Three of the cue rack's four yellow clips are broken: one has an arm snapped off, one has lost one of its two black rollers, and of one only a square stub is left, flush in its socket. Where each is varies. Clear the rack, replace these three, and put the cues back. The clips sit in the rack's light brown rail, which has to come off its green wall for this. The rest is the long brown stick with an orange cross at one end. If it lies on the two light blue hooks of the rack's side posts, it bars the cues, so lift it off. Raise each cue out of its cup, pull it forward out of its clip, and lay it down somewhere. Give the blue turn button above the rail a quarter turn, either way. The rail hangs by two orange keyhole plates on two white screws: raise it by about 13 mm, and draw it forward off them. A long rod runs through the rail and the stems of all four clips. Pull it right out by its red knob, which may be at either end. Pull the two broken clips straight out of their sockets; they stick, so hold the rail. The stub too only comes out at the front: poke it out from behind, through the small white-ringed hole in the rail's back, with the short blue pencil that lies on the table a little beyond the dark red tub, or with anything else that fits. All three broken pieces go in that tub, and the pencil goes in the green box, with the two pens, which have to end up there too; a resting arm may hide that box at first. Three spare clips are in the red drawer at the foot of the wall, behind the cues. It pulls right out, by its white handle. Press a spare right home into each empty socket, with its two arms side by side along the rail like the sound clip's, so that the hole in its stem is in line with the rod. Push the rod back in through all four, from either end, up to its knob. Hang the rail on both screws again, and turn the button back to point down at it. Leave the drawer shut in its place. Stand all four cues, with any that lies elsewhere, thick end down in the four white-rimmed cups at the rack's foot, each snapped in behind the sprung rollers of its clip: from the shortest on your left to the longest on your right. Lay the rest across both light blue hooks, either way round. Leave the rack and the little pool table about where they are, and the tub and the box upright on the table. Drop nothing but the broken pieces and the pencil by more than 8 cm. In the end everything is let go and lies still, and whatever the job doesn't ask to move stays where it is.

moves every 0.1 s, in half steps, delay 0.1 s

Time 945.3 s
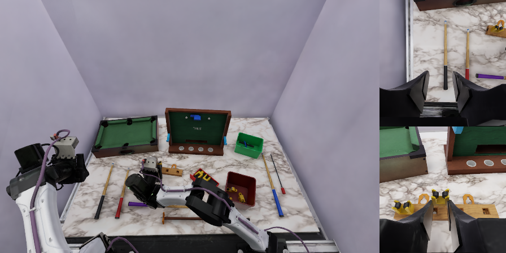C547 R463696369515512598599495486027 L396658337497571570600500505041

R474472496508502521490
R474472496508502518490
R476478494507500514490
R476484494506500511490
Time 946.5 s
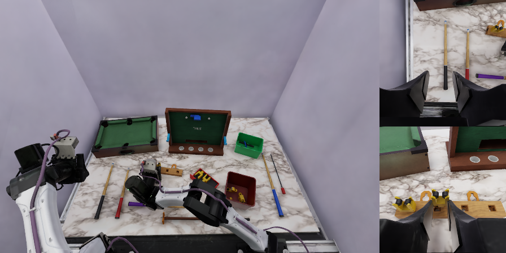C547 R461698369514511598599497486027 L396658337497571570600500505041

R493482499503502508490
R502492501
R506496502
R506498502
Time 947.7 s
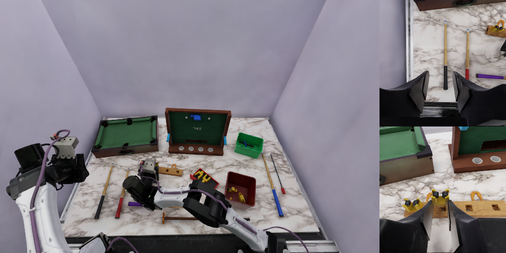C547 R459696368514510599599501486027 L396658337497571570600500505041

R498502499498500499490
R498504496496500499490
R498504496
R500504497
R501506498
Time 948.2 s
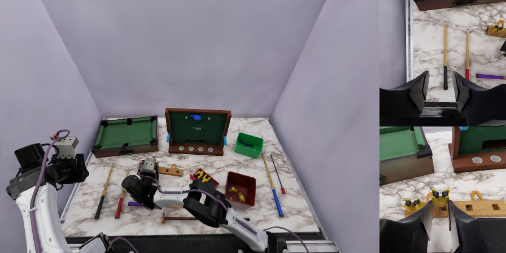C547 R459696368514511598599501485027 L396658337497571570600500505041

hold
hold
hold
hold
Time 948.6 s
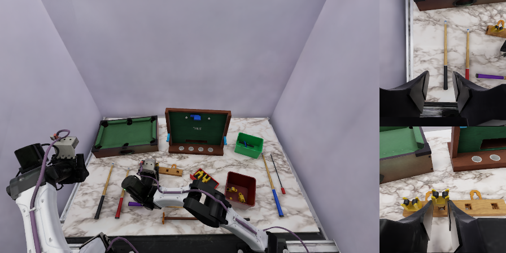C547 R459697368515512598599500485027 L396658337497571570600500505041

hold
R498506499498500499490
R498514499
R500520500498500496490
R501526498
R501532498498500493490
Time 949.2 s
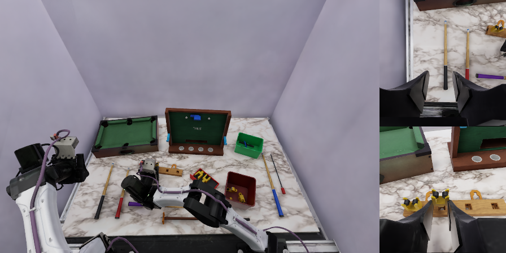C547 R459697368515512598599501485027 L396658337497571570600500505041

R501538498497500492490
R501534498497500492490
R503532497498500493490
R503530497498500493490
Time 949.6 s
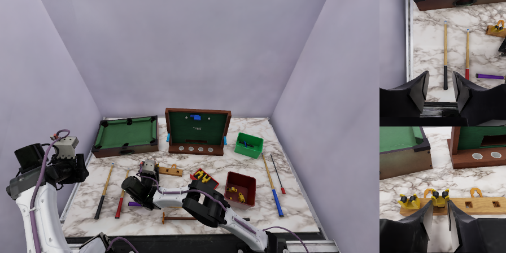C547 R459699368515512598599498485027 L396658337497571570600500505041

R501526498
R503532497498500493490
R503534497498500493490
R503532497498500493490
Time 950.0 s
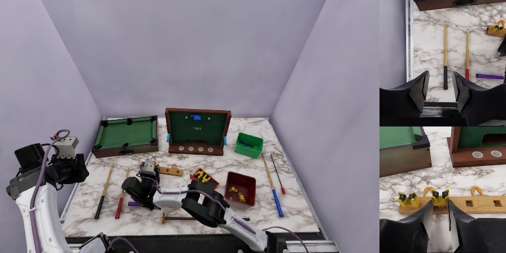C547 R460701368515513598599497485027 L396658337497571570600500505041

R503528497
R503528497
R503526497
R503526497
R503526497
R503526497
R503522497
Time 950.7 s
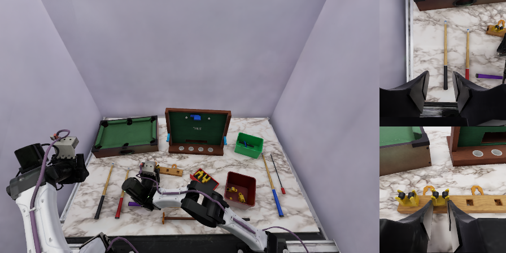C547 R460702368516512598599497484027 L396658337497571570600500505041

R501516498
R501516498497498495490
R501516498497498495490
R501516498497496495490
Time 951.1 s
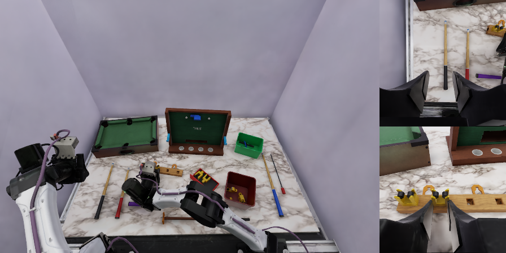C547 R460702368517512598599497484027 L396658337497571570600500505041

R501516498497496495490
R501514498497496495517
R501514498495496496517
R501514498495498496516
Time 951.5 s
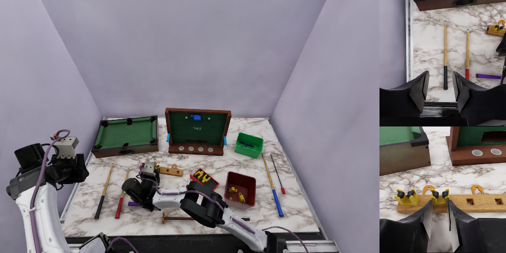C547 R460703368517511598599497483034 L396658337497571570600500505041

R501510498
R501508498
R500508500
R500508500
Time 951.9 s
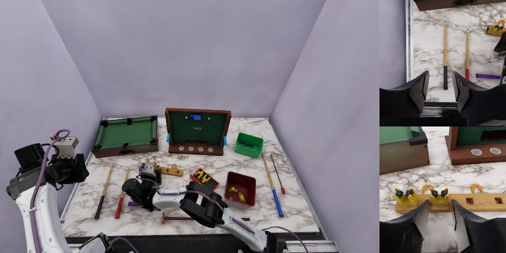C547 R460703368517511598598497483042 L396658337497571570600500505041

R500508500
R500508500
R498482490497496500500
R496458480
R494432471497498503500
R493410462
R486400461492486493500
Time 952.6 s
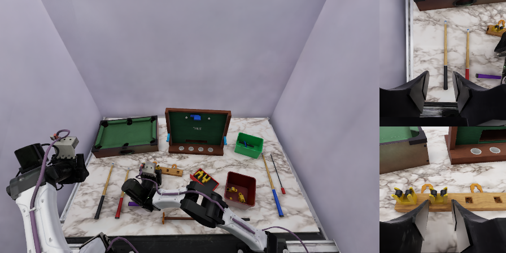C547 R460703367517513598598495483043 L396658337497571570600500505041

R481394464491476489500
R479388479489468491500
R482388490489462488500
R495400496489464488500
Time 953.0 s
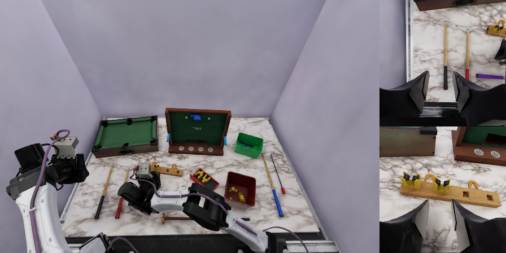C547 R459700361508520598598481496043 L396658337497571570600500505041

R506412500491466489500
R521418500494472492500
R529416504494476495500
R535410509494478498500
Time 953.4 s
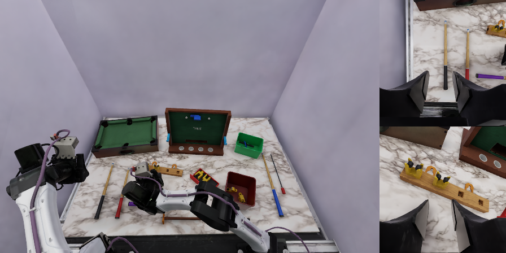C547 R461700358495530595593466516043 L396658337497571570600500505041

R535406512494478498500
R536408510494474495495
R536416508492470491495
R539426505491466486493
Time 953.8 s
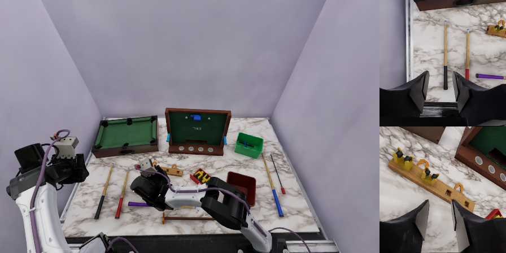C547 R468697358488538592586458529040 L396658337497571570600500505041

R539430505489464485500
R541432504489464485500
R541432504489464485500
R544434504490464484495
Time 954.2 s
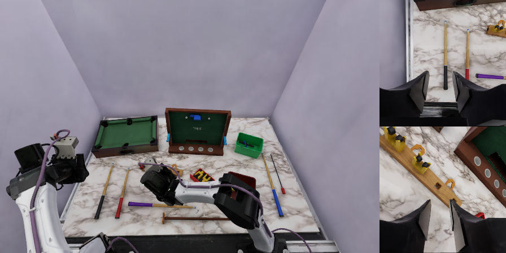C547 R475697358480550584573450547036 L396658337497571570600500505041

R544436504489462482495
R547440504489462482494
R547442504489462482500
R548444503490462481500
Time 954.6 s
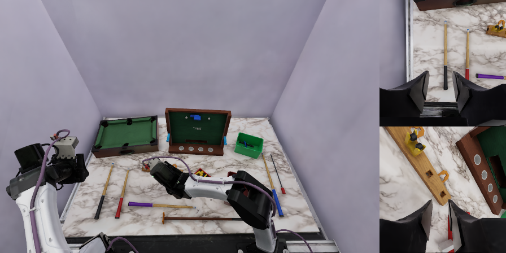C547 R483696358474562574556447564030 L396658337497571570600500505041

R548444503490460481500
R546446503490460481495
R547448504490460481495
R547448504490460481495
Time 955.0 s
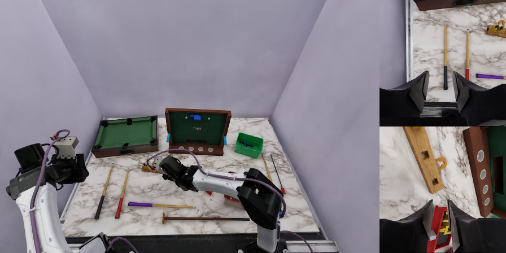C547 R491696358473573562535448577026 L396658337497571570600500505041

R544446504490460481500
R539442507492460482500
R533434511493460483500
R525428517495460485500
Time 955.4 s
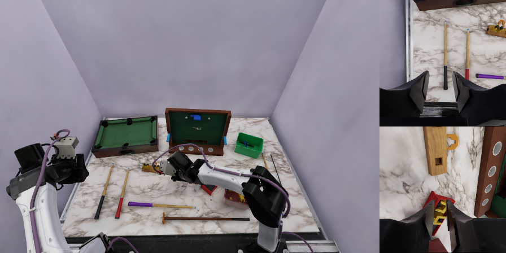C547 R501699357476585547512454588023 L396658337497571570600500505041

R524428518495460485500
R525436517495460485500
R528448514493460481500
R529460509490458478500
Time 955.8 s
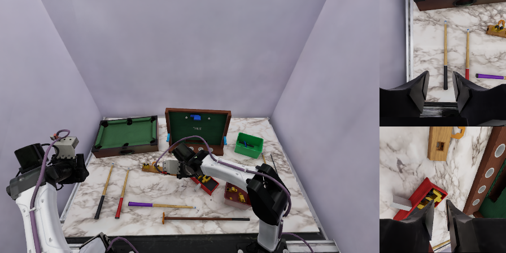C547 R506695358479591537491461592023 L396658337497571570600500505041

R527466508488458474500
R526470507487458473500
R526472504485458471500
R524472503485458471500
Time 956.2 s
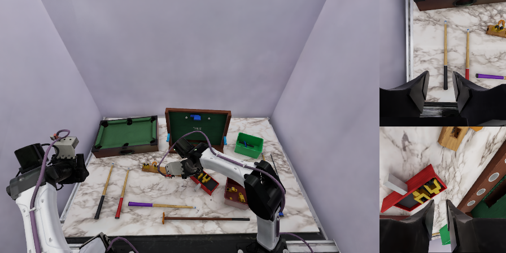C547 R511695359488596524468473591023 L396658337497571570600500505041

R524472503485458471500
R526474501485458471500
R526476501487458470500
R516486509493464478500
